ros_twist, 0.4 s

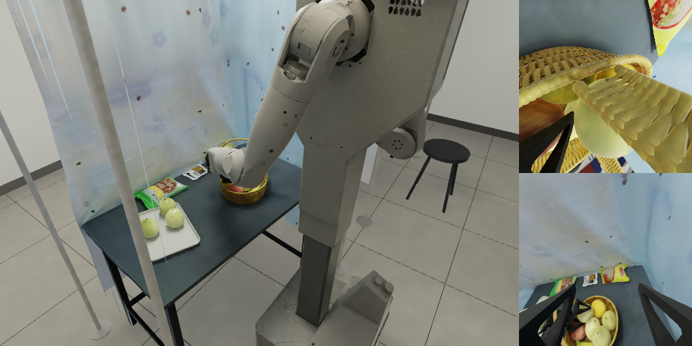R 446 -255 407, 94 -3 -34, -14 -94 -31, 89. L 505 -58 95, 6 -67 -74, 41 -66 63, 89. Base. Camera -369 951 1003, 48 -67 -56, -81 -59 0

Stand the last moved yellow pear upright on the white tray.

right_twist: {linear: {x: 0.000, y: 0.000, z: 0.000}, angular: {x: 0.00, y: 0.00, z: 0.00}}
right_gripper: {position: 0.089}
left_twist: {linear: {x: 0.005, y: 0.001, z: 0.002}, angular: {x: 0.00, y: 0.00, z: 0.02}}
left_gripper: {position: 0.089}
cmd_vel: {linear: {x: 0.000, y: 0.000}, angular: {z: 0.000}}
